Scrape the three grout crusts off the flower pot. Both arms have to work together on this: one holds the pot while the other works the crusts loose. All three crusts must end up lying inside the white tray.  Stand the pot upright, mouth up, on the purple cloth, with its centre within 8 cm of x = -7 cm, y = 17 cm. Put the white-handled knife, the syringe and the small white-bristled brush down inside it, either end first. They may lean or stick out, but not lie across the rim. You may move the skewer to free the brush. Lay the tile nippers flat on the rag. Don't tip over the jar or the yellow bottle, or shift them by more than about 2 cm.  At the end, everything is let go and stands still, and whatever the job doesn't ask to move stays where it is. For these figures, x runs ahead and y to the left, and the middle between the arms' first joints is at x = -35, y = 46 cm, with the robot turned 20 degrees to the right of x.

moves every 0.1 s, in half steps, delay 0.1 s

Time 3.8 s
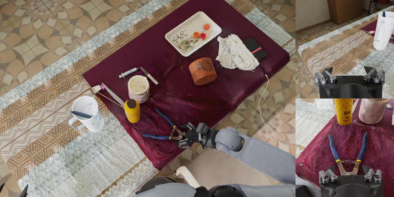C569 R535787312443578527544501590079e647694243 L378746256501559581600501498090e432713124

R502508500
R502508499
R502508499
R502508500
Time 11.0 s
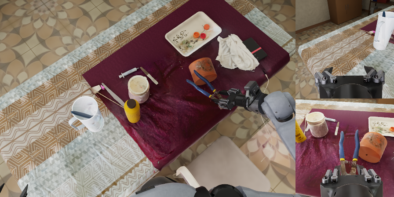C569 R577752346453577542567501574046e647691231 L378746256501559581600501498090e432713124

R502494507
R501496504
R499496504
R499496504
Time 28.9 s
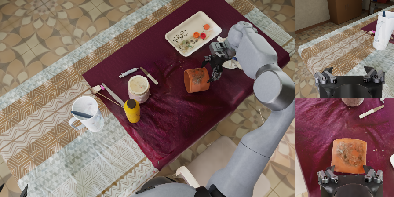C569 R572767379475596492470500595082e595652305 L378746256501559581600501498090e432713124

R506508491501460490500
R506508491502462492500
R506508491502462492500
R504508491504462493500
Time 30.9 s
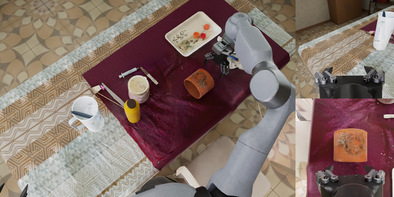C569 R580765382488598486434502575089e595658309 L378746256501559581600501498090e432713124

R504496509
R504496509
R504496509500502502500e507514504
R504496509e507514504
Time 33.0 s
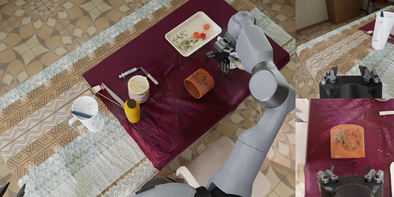C569 R581767384485598487437501578084e596662310 L379745257504559581600500495056e431712124

R494532492498498500490 L503500497496506499480
R498530493498500500490 L504496499498506500490
R496528493500500500490 L508492500498510500500e485456502
R492526490500500498493 L512490501497512497500e478446505
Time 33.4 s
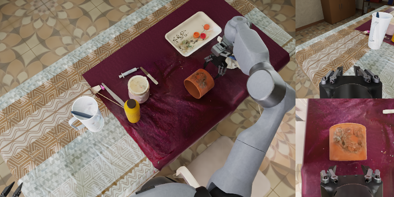C569 R580772384485598487436501577071e595663311 L380744257509560580599499490031e428704124

R491528485 L513492497495514497500
R495518488e511508499 L506494500498508500500
R491510487e514504495 L502494500498506500500
R482506483 L506494500499510498500e486468507
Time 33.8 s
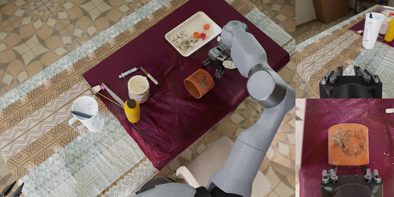C569 R578777382487598487436502577066e596663311 L383742257516561577598497482031e424697125

R476504480 L508492500499512498500e482466508
R476504480 L507496498496510499500
R487504484 L504494499
R487502484 L504494501500504500500
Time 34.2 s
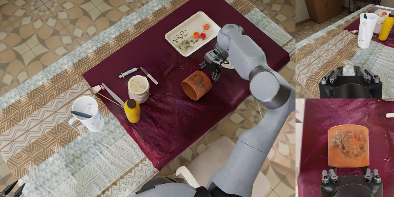C569 R574777378486598487436501577066e597662310 L385741257522562575597496476031e421693126

R484502483 L506494500499506498500
R479502478 L506494500499508498500
R477500478 L506494501498508500500
R477500478 L506494501498508500500
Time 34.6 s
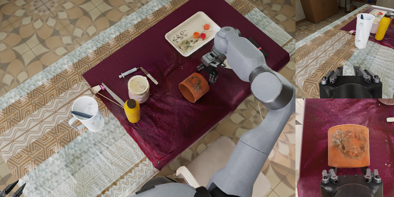C569 R570778375486598487437501577066e597660309 L386740257526562574596494472031e419692127

R484500483 L504494501499506498500
R485500484 L502496500499506498500
R482500483 L506494500498508500500
R476500480 L506494500500508500500
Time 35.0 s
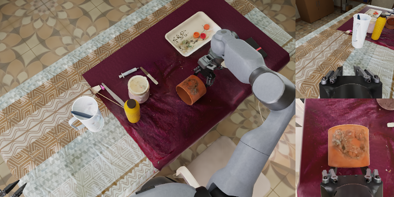C569 R566778372486598487437501577066e597658308 L388739257530563572594493467031e417692129

R477500478500502500500 L506494501500508500500
R479500478 L506494500499508498500
R484500482 L506494501499506498500
R484500483 L504494501498506500500
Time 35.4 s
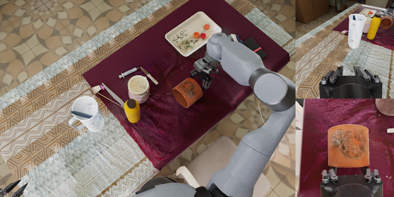C569 R562778368486598487437501578066e597656306 L389738257534563570592492462031e415691130

R482500483 L506494500498508500500
R476500480 L506494500498508500500
R477500478 L506494501499508498500
R477500478 L506494501499508498500
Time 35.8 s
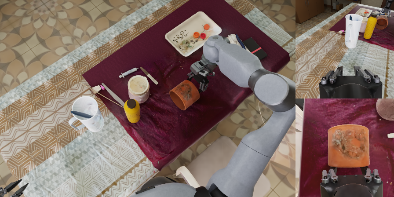C569 R558778365486598487437501578066e597654306 L391737257539563567590490457031e413690131

R484500483 L504496501
R495490495 L504494499498506500500
R503478503 L508494500498510500500
R508470508 L508492502499510498500
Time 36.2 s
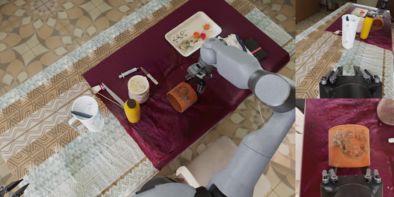C569 R556777363486598487437502578066e597653305 L392736257542564564588489453031e410690133

R510470511 L508492500499508498500
R510476509 L504494499498508500500
R507476506500500500495 L504496501500506500500
R504472501500500500495 L504496501500506498500
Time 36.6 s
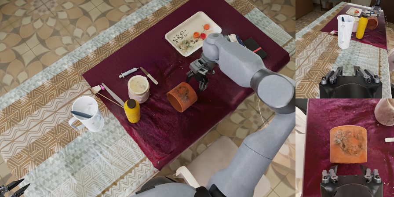C569 R557771364486598486437502578066e598651303 L394734257547564561585488448031e407689135

R501468502500500500490 L506494500499506498500
R500468500500502500490 L504494501498506500500
R500470502500502500490 L504496501498506500500
R500468502500500500490 L504496501
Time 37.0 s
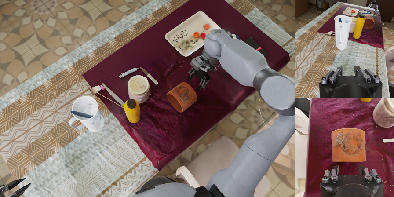C569 R557765364486598486437502578055e598649302 L395733257550564559582486445031e406689137

R500470502502500500490 L504496501499506498500
R500472502502500500490e488476489 L504496499
R495478495500500500490e482476491 L504498501500504500500e492508506
R496484493500500498490 L504496499500504500500
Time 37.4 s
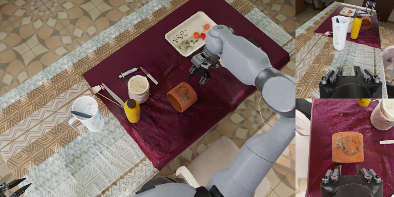C569 R556760364485598486437501578042e598646300 L396733257552564557580485442031e404689138

R492488492500500500493 L504496501
R492490492 L502498500498504500500
R492490492 L502496500
R492488492e485482492 L502496500500504500500
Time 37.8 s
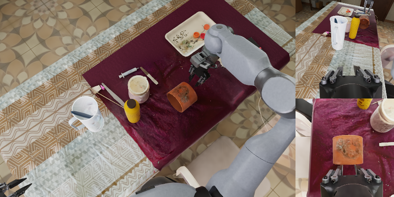C569 R555758363485598486437502578034e596643299 L397732257554564555579485440031e403690139

R494490492e483480494 L502498499
R497492495
R498494493 L502498500499502498500
R495494495
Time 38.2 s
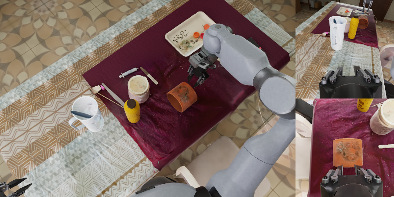C569 R553756361485598486437501578034e594641297 L397732257555564554578485439031e402690139

R497494495 L502498500
R497494495 L502498499500502500500
R495492495e485484494
R495492495e483484494 L502498500500504500500
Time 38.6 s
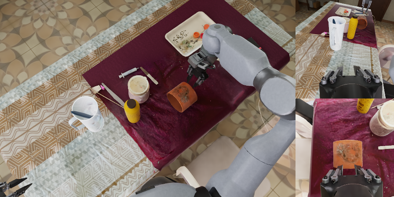C569 R552755360485598486437501578034e594640297 L398731257556563553577484438031e402690140

R499494496
R499494496 L502498500
R497494495 L502498499498502500500
R497492495
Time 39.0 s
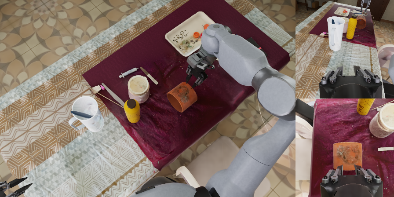C569 R551753360485598486437501578034e592638296 L398731257557563552576484437031e401690141

R497496495
Re488490497
Re488492499
R504500501
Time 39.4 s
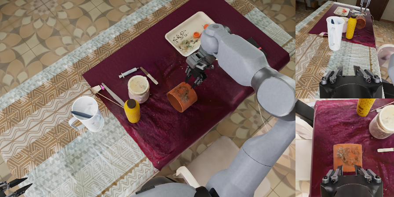C569 R550753359485598486437502578034e591637295 L398731257557564552576483437031e401690141

hold
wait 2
L507502512500502500500e492500506
L525508541502506499500e476502523
L551516577502510499500e455506546
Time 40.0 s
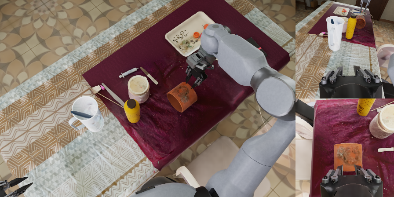C569 R551753359486598486437502578034e590636295 L399731259558563552575483436031e399690143

L585526604503516497500e439508571
L618532623503520497500e429510593
L648540624501524496500e425514615
L678544613499526496500e430516631
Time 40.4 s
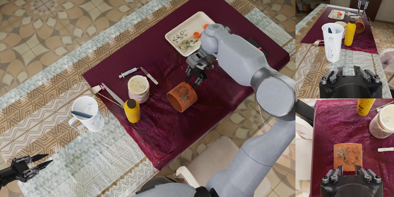C569 R551753359486598486437502578034e590636295 L416736282563561547569484429031e387692158

L697546593497528497500e439518643
L706546565496528499500e453518647
L705544537496528499500e467518646
L694544508496528501500e479518639
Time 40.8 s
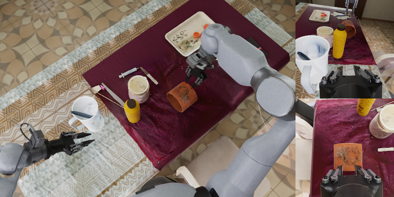C569 R551753359486598486437502578034e590636295 L454745300571561535556482419031e376695186

L672540488497524503500e493516626
L642532476497520503500e500512605
L604524471497518503500e505510580
L561514478497512503500e504506549
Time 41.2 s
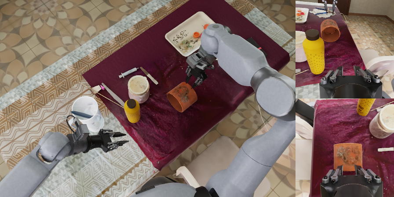C569 R551753359486598486437502578034e590636295 L486752299574563523543482412031e374698209

L525506490e501502519
L507502496
hold
hold
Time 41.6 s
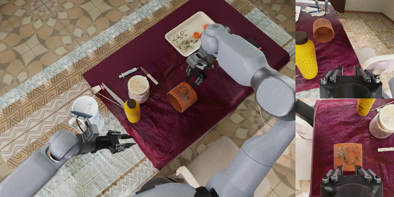C569 R551753359486598486437502578034e590636295 L491754298574564520540481410031e374699216

hold
L511500505500500498500e500500508
L536494521502500492500e505498536
L567488544503500488500e512494573
L593488565501498486500e526488608
L613492576500494485500e541480632
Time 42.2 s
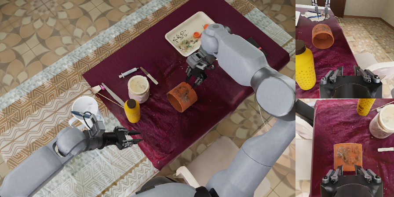C569 R551753359486598486437502578034e590636295 L501752303578559521539479410031e377698226

L621506584497490489500e558468645
L621522584495486495500e576458647
L610540586495482503500e593450639
L593554579496480509500e601446622
